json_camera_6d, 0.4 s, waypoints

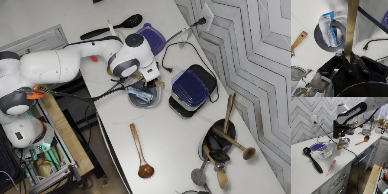R 43 -69 1336, 24 40 88, 35 -89 30, 26. Camera 1366, 0 -30 -95
{"arm": {"position": [0.043, -0.069, 1.336], "rotation": [-0.904, -0.235, 0.357, 0.351, -0.886, 0.304], "gripper": 0.026}}

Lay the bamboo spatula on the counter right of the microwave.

{"arm": {"position": [-0.004, -0.155, 1.311], "rotation": [-0.965, -0.182, 0.187, 0.232, -0.927, 0.296], "gripper": 0.000}}
